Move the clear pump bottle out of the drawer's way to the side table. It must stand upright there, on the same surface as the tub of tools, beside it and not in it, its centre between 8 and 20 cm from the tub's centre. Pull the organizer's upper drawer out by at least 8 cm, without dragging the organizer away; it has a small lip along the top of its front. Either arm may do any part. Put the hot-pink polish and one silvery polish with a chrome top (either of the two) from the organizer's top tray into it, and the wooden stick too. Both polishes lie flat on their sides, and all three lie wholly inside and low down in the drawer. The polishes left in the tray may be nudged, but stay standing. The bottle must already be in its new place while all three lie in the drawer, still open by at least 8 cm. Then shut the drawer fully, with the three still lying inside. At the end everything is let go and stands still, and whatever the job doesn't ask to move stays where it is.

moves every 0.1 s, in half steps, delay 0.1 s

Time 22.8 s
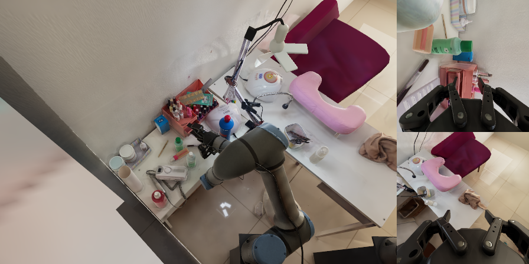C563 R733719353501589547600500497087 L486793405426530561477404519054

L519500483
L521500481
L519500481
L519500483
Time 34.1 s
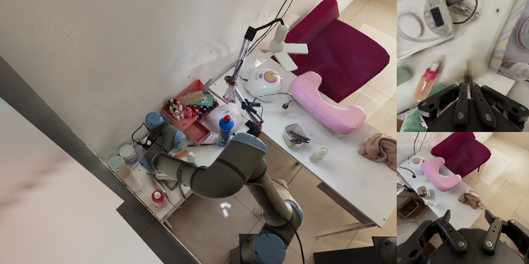C563 R733719353501589547600500497087 L449820388500600500410500543006

L498424502
L499398504500502500500
L503388505500504500500
L519390511500516500500
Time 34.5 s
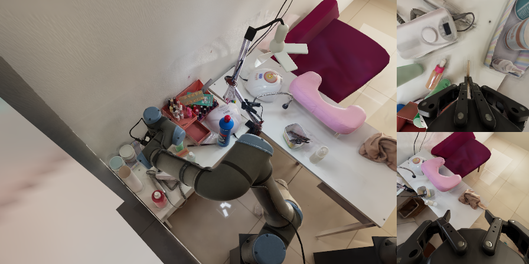C563 R733719353501589547600500497087 L449808388501600499410501543006

L534398515502526502500
L548412519502536502500
L552418520502538500500
L542438518500532500500
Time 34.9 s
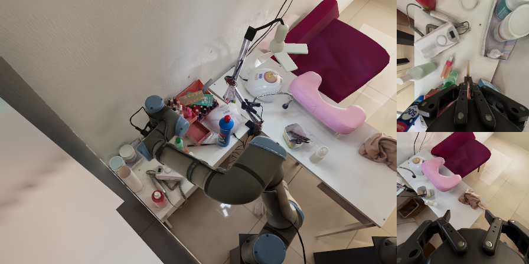C563 R733719353501589547600500497087 L457789391500600499420501560006

L530454515500522500500
L515476508502510502500
L507486505
L502494502
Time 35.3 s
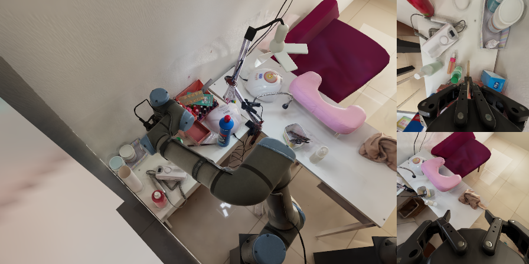C563 R733719353501589547600500497087 L460784393500600499426501567006

L500494502
L500494502
L502494502
L500496502
hold
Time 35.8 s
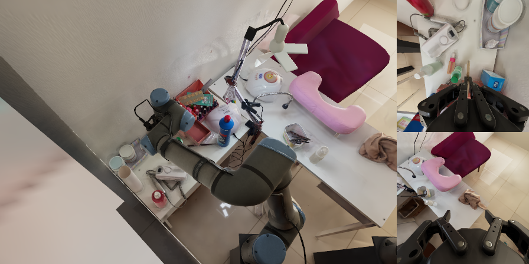C563 R733719353501589547600500497087 L461784393500600500426500567006

hold
hold
L507500505500506500500
L528502514500522500500
L559504527500542500500
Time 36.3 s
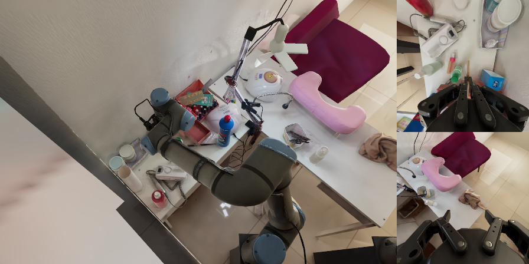C563 R733719353501589547600500497087 L462783394500600500429500571006

L586508535500562500500
L603510539498574500500
L612510539498580500500
L610510534500580500500
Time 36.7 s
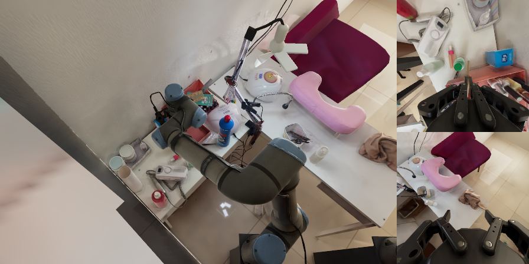C563 R733719353501589547600500497087 L479785401500600500466500594006

L601510529500572500500
L582508520500558500500
L553506512500538500500
L524502503500518500500
